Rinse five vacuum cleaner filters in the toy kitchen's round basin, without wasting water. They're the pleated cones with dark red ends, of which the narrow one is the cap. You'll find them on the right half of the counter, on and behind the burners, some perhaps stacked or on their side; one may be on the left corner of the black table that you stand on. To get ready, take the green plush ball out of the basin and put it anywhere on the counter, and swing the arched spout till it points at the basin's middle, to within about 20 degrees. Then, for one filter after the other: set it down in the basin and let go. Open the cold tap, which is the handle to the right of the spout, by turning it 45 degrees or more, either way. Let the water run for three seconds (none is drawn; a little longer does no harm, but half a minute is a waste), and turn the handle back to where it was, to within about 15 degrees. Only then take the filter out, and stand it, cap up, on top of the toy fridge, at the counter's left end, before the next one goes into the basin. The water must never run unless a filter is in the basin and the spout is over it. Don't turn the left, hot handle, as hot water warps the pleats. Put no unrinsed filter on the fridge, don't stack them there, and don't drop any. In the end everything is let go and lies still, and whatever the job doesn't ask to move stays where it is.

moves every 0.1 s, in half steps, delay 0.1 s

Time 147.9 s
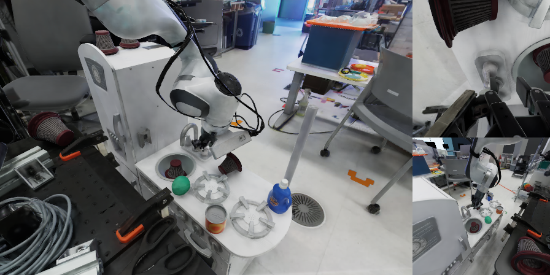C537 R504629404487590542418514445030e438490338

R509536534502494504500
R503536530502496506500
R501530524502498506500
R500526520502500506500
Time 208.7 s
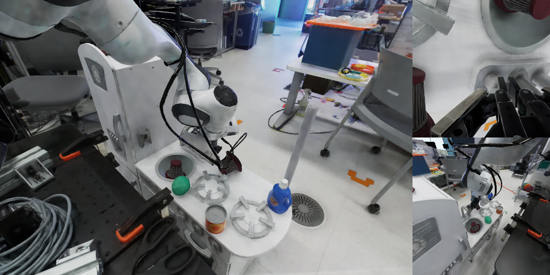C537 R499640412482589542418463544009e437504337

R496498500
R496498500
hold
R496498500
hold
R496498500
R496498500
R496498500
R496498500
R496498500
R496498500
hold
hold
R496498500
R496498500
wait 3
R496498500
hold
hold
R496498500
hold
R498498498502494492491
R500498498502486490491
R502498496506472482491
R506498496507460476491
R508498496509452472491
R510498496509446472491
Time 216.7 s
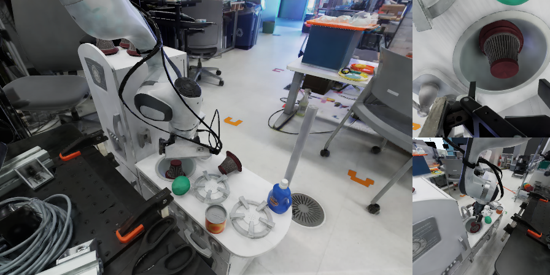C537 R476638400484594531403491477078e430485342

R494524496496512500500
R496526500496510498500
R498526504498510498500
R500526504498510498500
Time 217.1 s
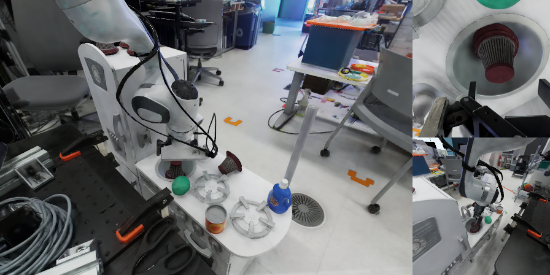C537 R474640400484594530402489482078e429487342

R502522504498508498500
R504518502498506496500
R506512502
R506510500
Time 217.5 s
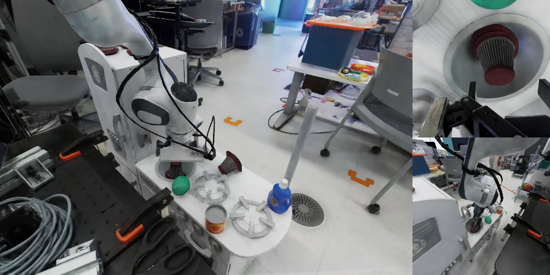C537 R474642400484594530402488484078e429488342

R506508500
R506510498
R504508498
R502508498
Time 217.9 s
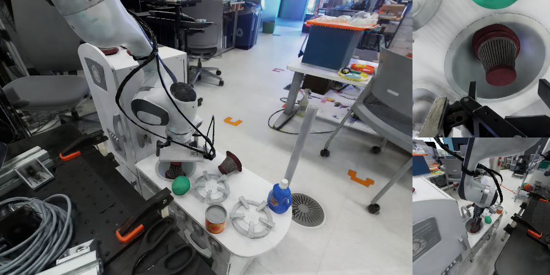C537 R474642400485594530402489485078e429489343

R502504500
hold
R504498500
R502498500
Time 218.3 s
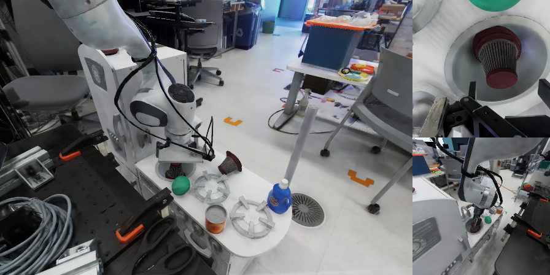C537 R474643400486595530402490485078e428490343

hold
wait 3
R496520506
R492542512
R488562520500500502496
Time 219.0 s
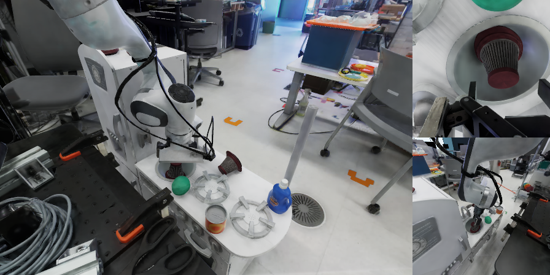C537 R475644400487595530401491486078e428491343

R487574524
R488562520500498502483
R494546516500498502487
R500522510500498500490
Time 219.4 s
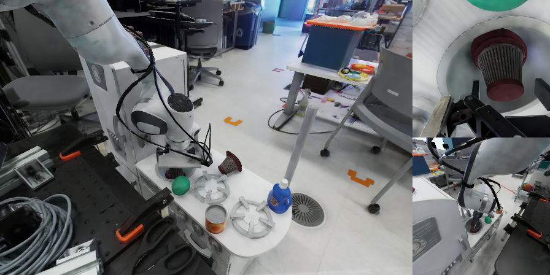C537 R472652402486594530401490486066e427499342

R504506508
R506494506500498500460
R506490504500500500460
R504488500500500502460
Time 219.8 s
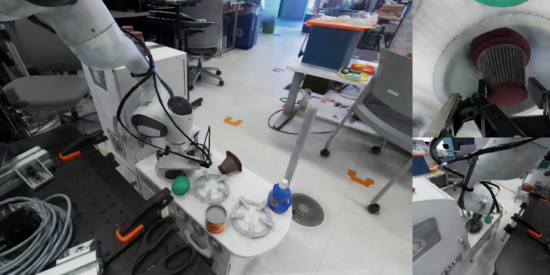C537 R472654404486594530402490485053e427502342

R502488498500500502460
R500484498500500502460
R500480498500500502460
R500474498
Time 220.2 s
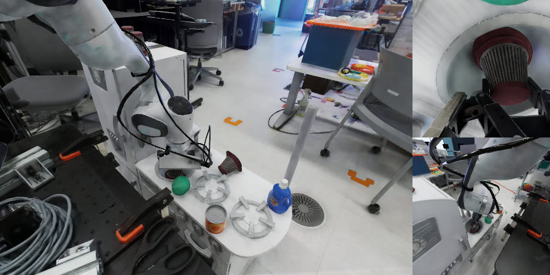C537 R473654404487594530402491485048e427502342

R500468498
R502444490e514434502
R500420480498500502490e512406504
R499382462496500500490
R493350448
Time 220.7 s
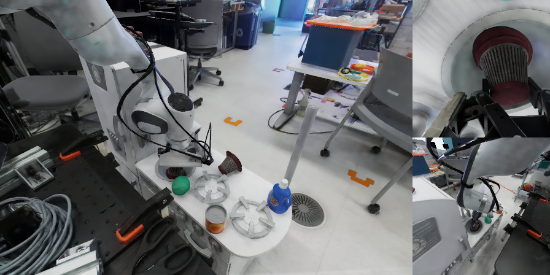C537 R474650404488594530401491487048e427497342

R487326436496498500490
R479358444
R473352437496496502490
R475346453494496500490
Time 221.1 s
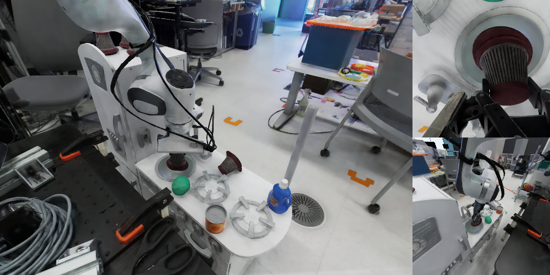C537 R476632400490595530401492489048e427479343

R481332466492494500490
R486318494492496500490
R480358498494498502490
R478360506496498506490
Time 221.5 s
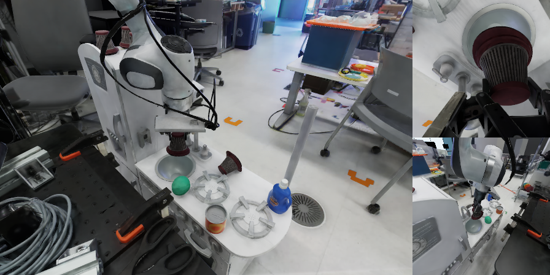C537 R478612399493596528401496489048e422463340

R480362508494498506490
R490350514492500506490
R493336524494500506490
R491328528494500506490
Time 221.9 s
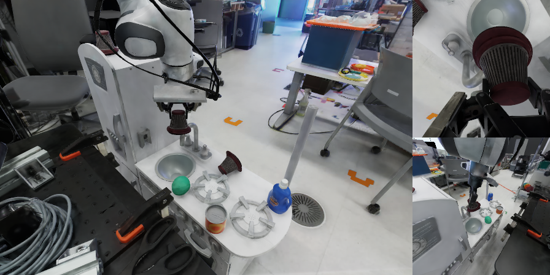C537 R479593405495596527401497489048e417451337

R491328526494500506490
R492330522494502506490
R495334524494502504490
R497338526492502504490e473440457
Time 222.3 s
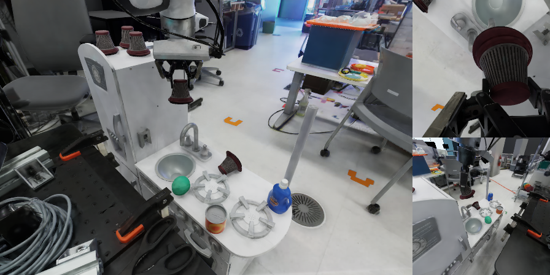C537 R481569413496597526400498491048e411441332

R495344540494502504490
R491348552498502504490
R480370574504502504490
R472388593510502502490
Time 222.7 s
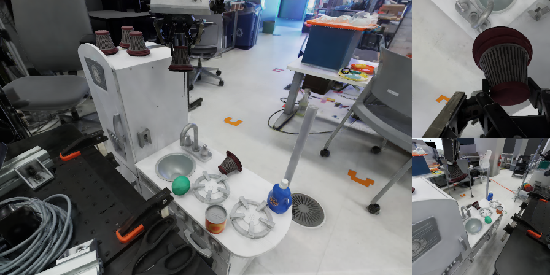C537 R481546422497596527400499493048e407435328

R464424591512502502490
R462452587512502502490
R462474583514504502490
R473490565512504502490
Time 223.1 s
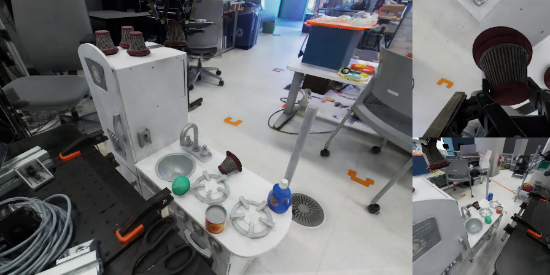C537 R476534436497594534400499494048e405434327

R478498569514504500490
R478502575516504500490
R474502583518504500490
R480502572516504500490
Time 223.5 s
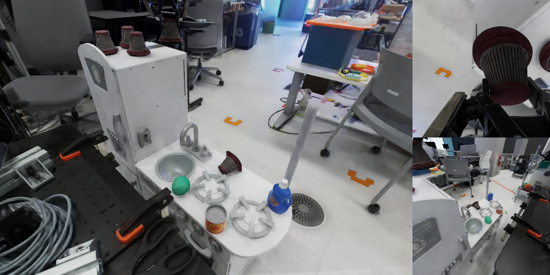C537 R470533446497591541400499495048e404437330

R485510562514504500490
R493516552512504500490
R495520544512502500490
R499520538510502500490
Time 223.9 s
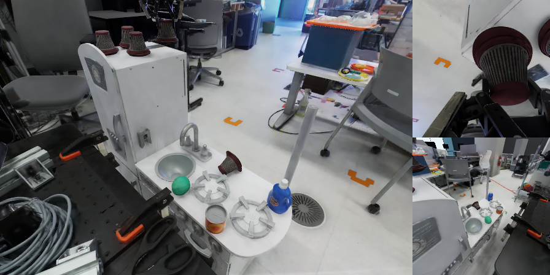C537 R466535455499588547400500497048e403441333

R503512528508500500490
R508510520506500500490
R510508516
R510510512
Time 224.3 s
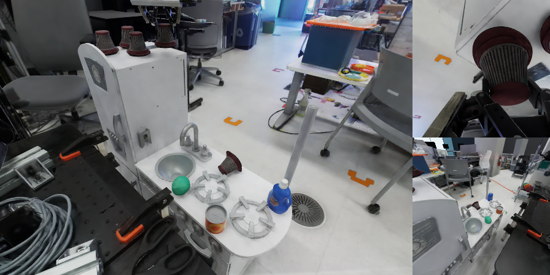C537 R464539458500587549400500499048e403444335

R510512512
R510514512
R508514512
R510508510504496500490
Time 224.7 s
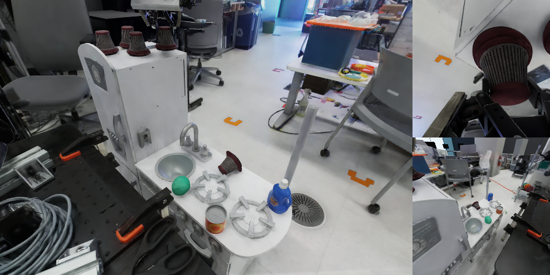C537 R464541459500587549400500500048e403445336

R510502510506496500490
R510496508506496500490
R510492506504496500490
R510492506504494500490
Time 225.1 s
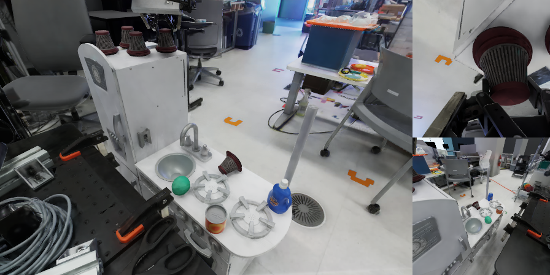C537 R464543459500587550400500500048e403447336

R508492506504494500490
R508494504e506500500
R504494502
hold
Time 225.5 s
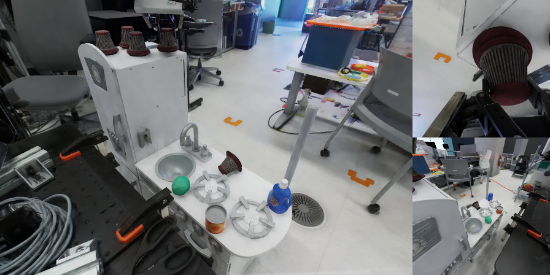C537 R466542460499586551400500498048e404447336

R496498500
R496500498
R496502498
R496502496
R496502496
R496502496
R496502496
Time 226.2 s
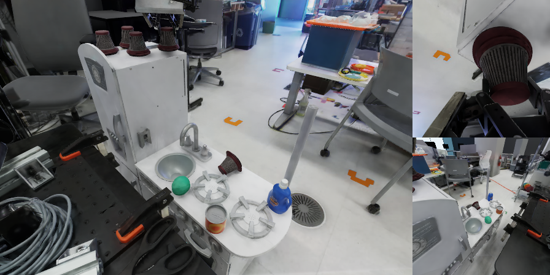C537 R466542461499585552400500498048e405447336

R498502496
R500502496
R502502496
R502502496
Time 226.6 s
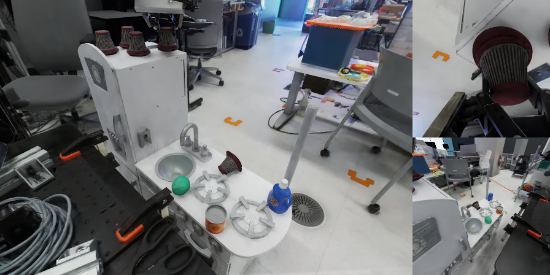C537 R465542460498586552400500497048e404447336

hold
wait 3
R500506498
R500514498
R500516500
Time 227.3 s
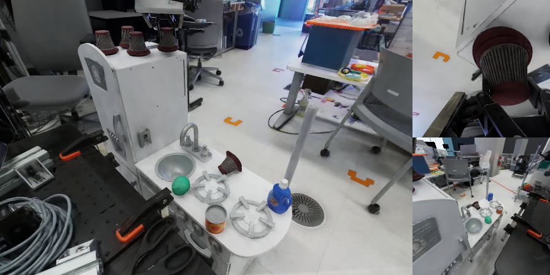C537 R466542460498586551400500497048e404447336

R500516500
R500512502
R500508504
R500504504502500498530
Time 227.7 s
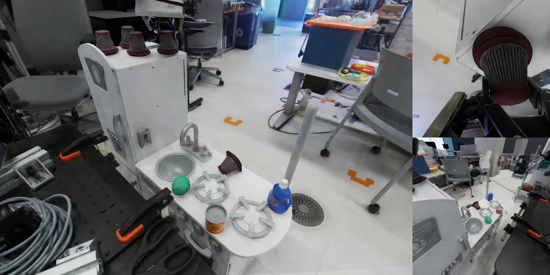C537 R466544459498586550400499498048e404448337

R500500506502500498530
R500500506502500498530
R500500504502500498522
R502500504502500498513
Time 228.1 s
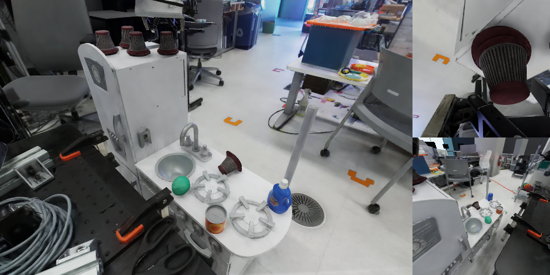C537 R465545460498586550400499498069e404448337

R502500504
R502500504
R502500504
hold
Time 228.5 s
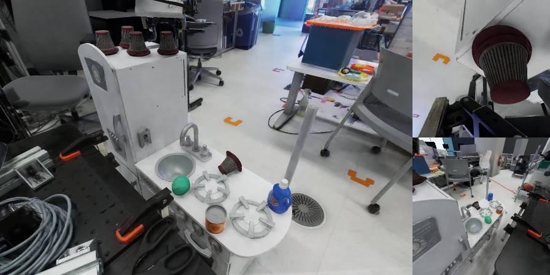C537 R466544460499586551400500498078e404448337

hold
hold
hold
hold
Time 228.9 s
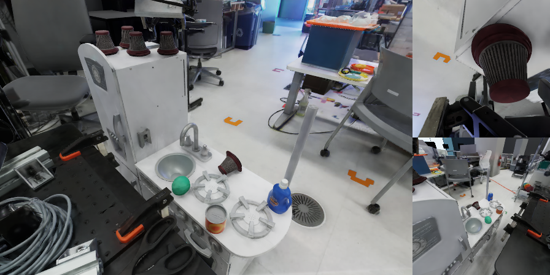C537 R465544460499586551400500498078e404448337

R504480488500504502500
R504458478502508502500
R503428460502512504500
R501404442502516506500
R506416418500520506500
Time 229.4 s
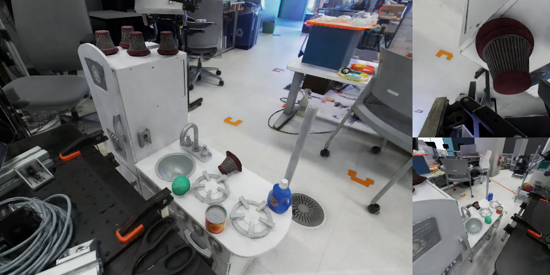C537 R467540460501585553400501500078e404445335

R510438398500520508500
R512466390498520508500
R517494386498520508500
R521510385498518506500
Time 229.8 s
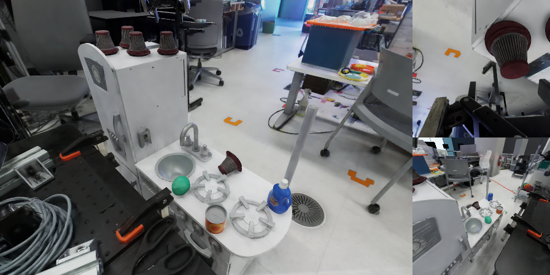C537 R471531450504584555400499508078e402436328

R524518387500518506500
R514512410500512506500
R514516416500512506500
R518520418502512506500
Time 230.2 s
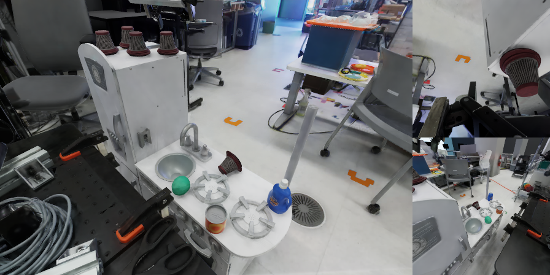C537 R476534437507584554402497517078e403431324

R528528411502514506500
R522522425502510504500
R522528431502510504500
R521534436504512506500
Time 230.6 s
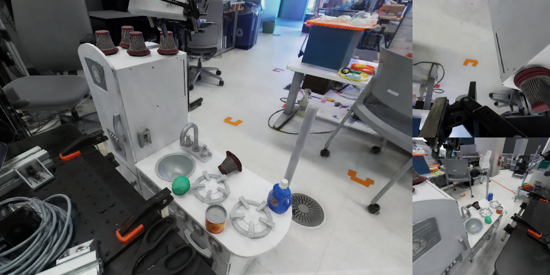C537 R481540426510584554403496524078e405429322

R524542431506514506500
R519534444504512504500
R523540447504512504500
R525546453504512504500
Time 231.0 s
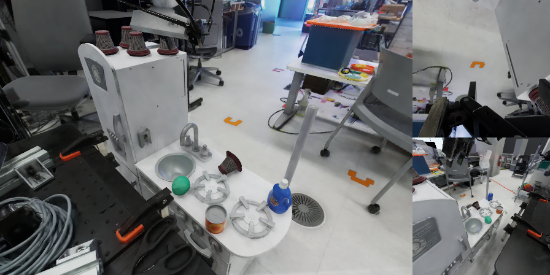C537 R485547418512583554405494530078e407429322

R529558451504514504500
R527550459502510502500
R529560463502510502500
R529566467502512502500
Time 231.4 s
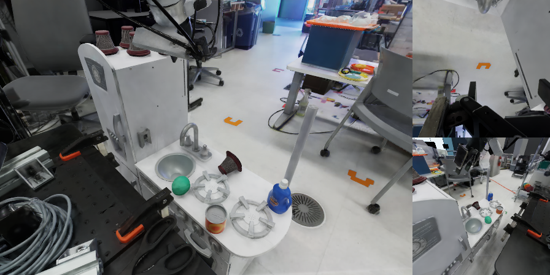C537 R488555411514582555407492536078e410431323

R531576467502514502500e513542536
R530560477502510502500e509538532
R532564483504510502500
R536564487506510502500
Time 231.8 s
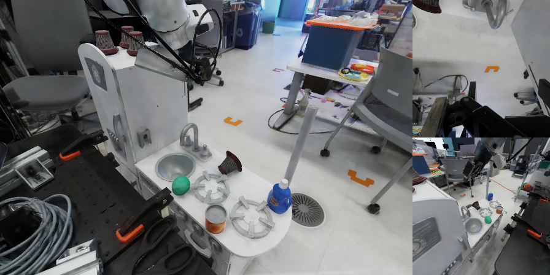C537 R491565404517583554410491542078e412435327

R542572487508510502500
R538558491506506502500
R542562491506508502500
R544564491508508502500
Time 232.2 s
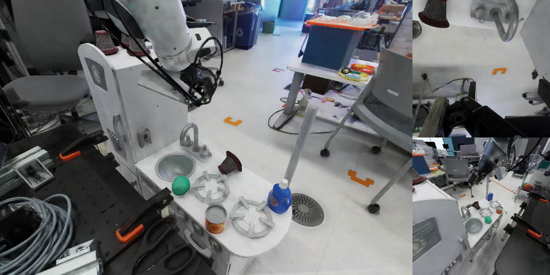C537 R494576399520582553413490548078e414441331

R544572489508510502500
R540558493508508502500
R542562491508508502500
R544564493508508502500
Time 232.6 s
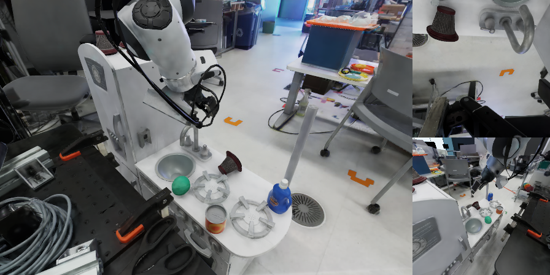C537 R497587395522582553416488553078e417449335

R546572489508510502500
R542558493508508500500
R542562493508508500500
R544566493508508500500
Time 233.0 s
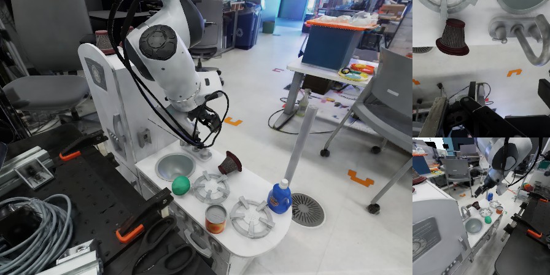C537 R501597391524582552419487558078e419456339

R546572489508510500500
R542558493508508500500e514566518
R544562493508508500500
R546566495508508500500
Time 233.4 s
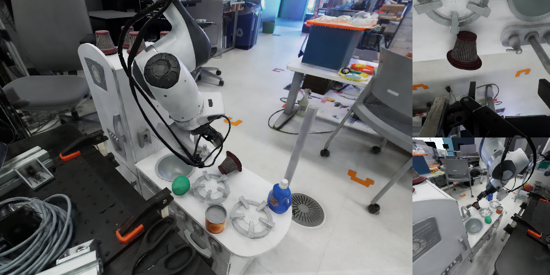C537 R505608387526581552423485562078e422465341

R550574495508510500500
R546560499508508500500
R546566505508508500500
R548570515508510502500
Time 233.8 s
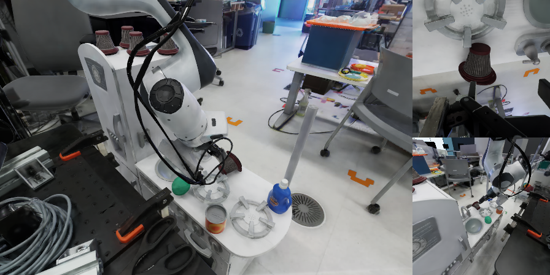C537 R509618383529581551427484566078e424475343

R550578521510512502500
R544564521508510502500
R543562525508512502500
R541554529506512504500
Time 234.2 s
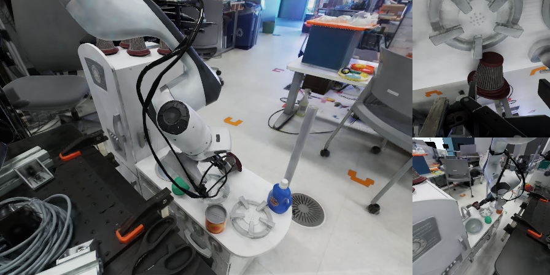C537 R513629383531580551430483569078e428485343

R539548533506512502500
R537540531504510502500
R535534529504510502500
R531526525504508502500
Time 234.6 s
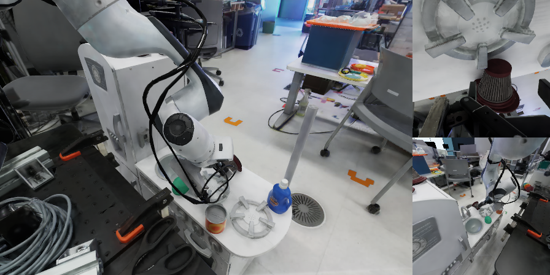C537 R516636386532580551433481572078e430494342

R529520523504508500500
R526516521502506500500
R524514521502506500500e528526483
R522514522502506500500e530524483
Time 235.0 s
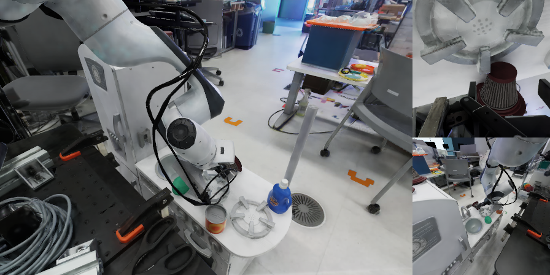C537 R517640387533579551435480573078e432499341

R524512521504506500500
R524506517
R522502514
R518500512
